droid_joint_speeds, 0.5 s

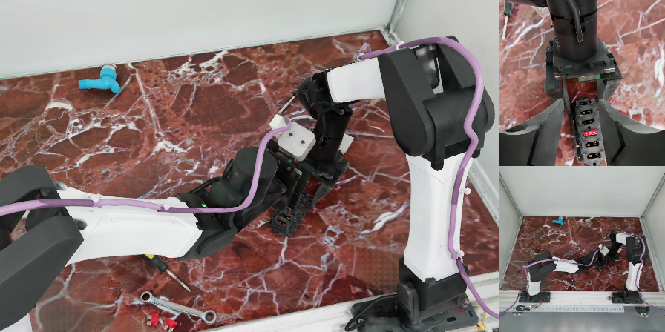R joints 9 118 71 -56 -17 51, 266 -185 10, -26 25 -93, 69 72 0, 53. L joints -65 110 59 32 -12 -4, 252 -159 114, 58 -75 -32, -79 -61 0, 38. Camera -118 -3 724, 55 -11 -83, -19 -98 0

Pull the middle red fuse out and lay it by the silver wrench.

[-0.01, 0.00, 0.00, 0.00, -0.01, -0.01, 0.87, 0.24, 0.04, 0.48, -1.02, 0.62, 0.45, 0.58]
